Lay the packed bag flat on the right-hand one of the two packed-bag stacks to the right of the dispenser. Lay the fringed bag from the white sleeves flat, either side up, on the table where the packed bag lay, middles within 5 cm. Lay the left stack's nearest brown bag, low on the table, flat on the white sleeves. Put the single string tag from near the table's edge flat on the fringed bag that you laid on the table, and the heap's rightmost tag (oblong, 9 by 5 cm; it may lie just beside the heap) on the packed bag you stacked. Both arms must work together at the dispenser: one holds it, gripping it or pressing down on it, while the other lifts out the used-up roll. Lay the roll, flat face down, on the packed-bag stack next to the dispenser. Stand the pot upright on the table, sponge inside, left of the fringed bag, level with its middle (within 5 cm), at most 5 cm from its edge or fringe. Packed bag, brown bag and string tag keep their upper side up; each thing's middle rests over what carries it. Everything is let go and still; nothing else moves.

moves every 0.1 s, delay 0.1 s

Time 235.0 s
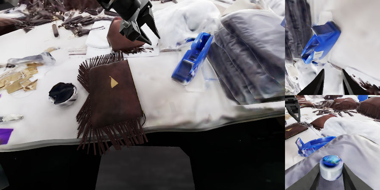C558 R601536330421532552555500584036e644506235 L510551331566575500425566497029e409503303

L497485496
L497485496
L497485496
L498489498
L499495498
L499497499
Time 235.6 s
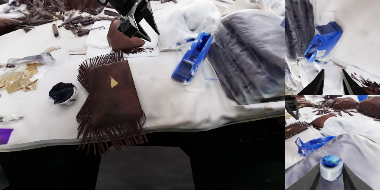C558 R601536331421532552555501583036e644506235 L509548330567574501426567498029e408502302

L499498500
L500498500
L500498500
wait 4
R500502500
R500505500
R500505500
R500505500
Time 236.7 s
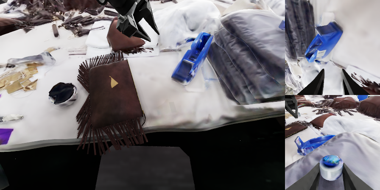C558 R601538331421532552555500583036e644506235 L509548330567574501426567498029e408502302

R500506500
R500506500
R500506500
R500507500
R499507500
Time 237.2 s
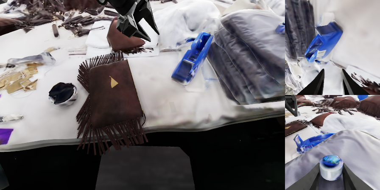C558 R601541330421531552555500583036e644507235 L509548330567574501426567498029e408502302

R499508500
R499509499
R499508499
R500500500500500500490
hold
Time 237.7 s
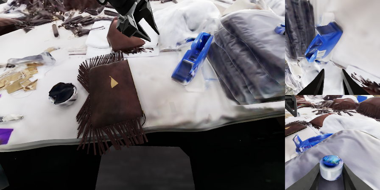C558 R601542331421529553555499583036e644507236 L509548330567574501426567498029e408502302

hold
hold
R500500500500500500514
R500498500500500500509
R500497500500500500522
R499495500500500500516
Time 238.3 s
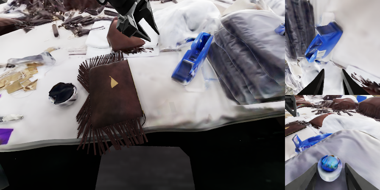C558 R602542331421530553556499583050e644507236 L509548330567574501426567498029e408502302

R499495500500500500510
R498495499
R498484499
R498472499
R498465493502499502500
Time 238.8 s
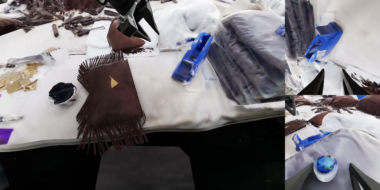C558 R602539331422532553556501583059e644507233 L509548330567574501426567498029e408502301

R498467484
R500475471
R500480463503500501500
R498485465
R496483465503499502500
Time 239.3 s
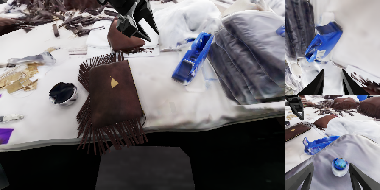C558 R603531319422533553557501582059e645509222 L509548330567574501426567498029e408502301

R495483464502498502500
R496484466502499502500
R497485467
R495485467502498501500
R497485470503499501500
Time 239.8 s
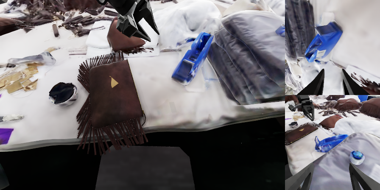C558 R602526304421532553556502583059e644513207 L509548330567574501426567498029e408502301

R497488478
R496489482
R496490484
R497490485
R498492486
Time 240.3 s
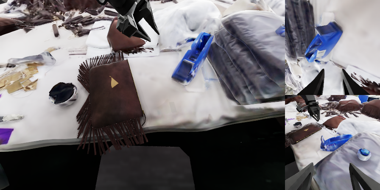C558 R602524296422532553557501582059e642515199 L509548330567574501426567498029e408502301

R497492488
R497493489
R497493489
R498494489
R498494491
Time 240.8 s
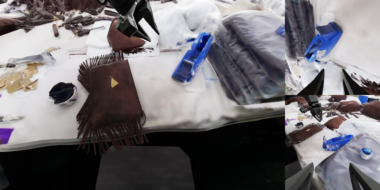C558 R602522292422531554556500583059e641517195 L509548330567574501426567498029e408502301

R497495494
R497495496
R497496496
R498496497
R498496497
R498496497
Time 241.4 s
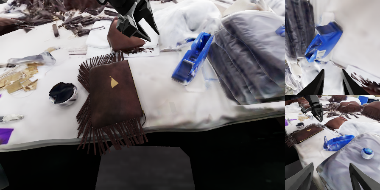C558 R602522291421531554556500583059e641517194 L509548330567574501426567498029e408502301

R498497498
R499498499
hold
hold
L492500496499494502505
L483500493497489504505
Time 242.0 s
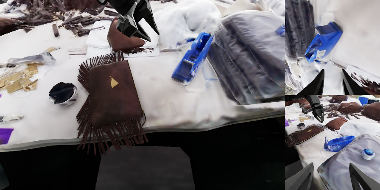C558 R602521290421530553556500583059e641517193 L508549330566575503425566494031e406502300

L475499487496488505511
L472499485496485505509
L471500485496484505512
L470500485496485505508
L469501486496485506511
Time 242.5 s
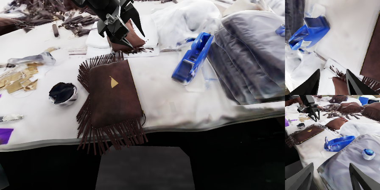C558 R601521290421530553556500583059e641517193 L494549324557581514425558466047e398501294

L467503485496484507508
L467507485495484508512
L467507484495484507508
L468506484495484507512e485489479
L467507483494484507508e485490478
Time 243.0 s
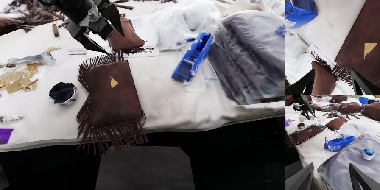C558 R601521290421530553556500583059e641517193 L477548319541588523435546440065e390494284

L469508484494484506512
L467507483494483507508
L468509482493483507512
L469511483493484507508
L470513483492485504508
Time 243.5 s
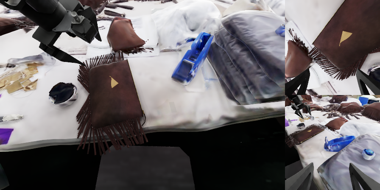C558 R601521290421530553556500583059e641517193 L461551313523594525454534418083e382491272

L471513482491484501505
L470515483490483499506
L471516483490484499500e483515476
L472518484490483499506
L475520483489484498505
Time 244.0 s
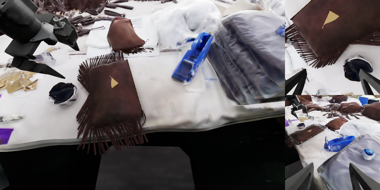C558 R601521290421530553556500583059e641517193 L446556308517597518482522404091e375494262

L485514487492491499500
L487514489493492499500
L487514489493491499500
L484515488492491499500
L488512490493493499500
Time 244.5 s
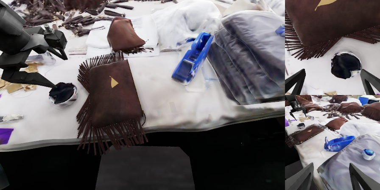C558 R601521290421530553556500583059e641517193 L439561304517598512499512401094e371498254

L491510493495494500506
L491509493495495500506
L492509493495495499500
L492509494495495499500
L492509494495495500500
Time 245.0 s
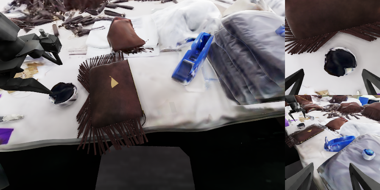C558 R601521290421530553556500583059e641517193 L435563302518598509506508401099e369500251

L492509495495495500500
L494508496496496500500
L495506497497497500500
L497505498497499500500
L498505498497499500500
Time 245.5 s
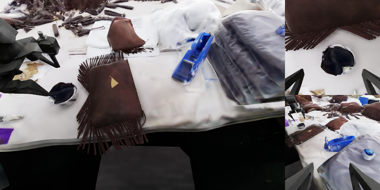C558 R601521290421530553556500583059e641517193 L434564301517598508510507401099e368501249

L498505498497499500500
L498505497497499500500
L499503498
hold
hold
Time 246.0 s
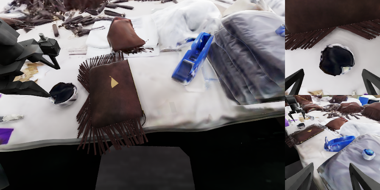C558 R601521290421530553556500583059e641517193 L433565301517598506511504401099e368501250

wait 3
L500511498499500500500
L500522496497501500500
L498527496497501501500
L499523498
L500520500
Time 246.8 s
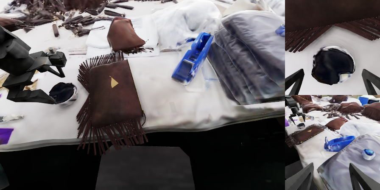C558 R601521290421530553556500583059e641517193 L433575299518598503511501401099e369503251

L500519500
L501513497e500508504
L502508495e499508501
L505501495
L506496493
